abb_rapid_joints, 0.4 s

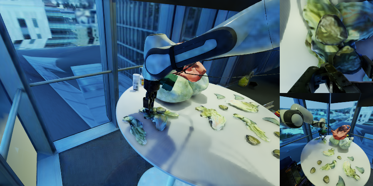R joints 16 64 0 -56 1 118 -19, 752 205 49, -1 0 -100, -57 82 0, 54. Camera 312 557 444, 73 -48 -48, -53 -85 5
MoveAbsJ [15.6,64.2,-0.2,-55.9,1.3,117.9,-18.7], vmax, fine, tool0;
g_MoveTo 53.5;

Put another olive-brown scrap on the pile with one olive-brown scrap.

MoveAbsJ [15.7,65.2,-0.6,-54.9,1.4,117.7,-18.5], vmax, fine, tool0;
g_MoveTo 52.6;
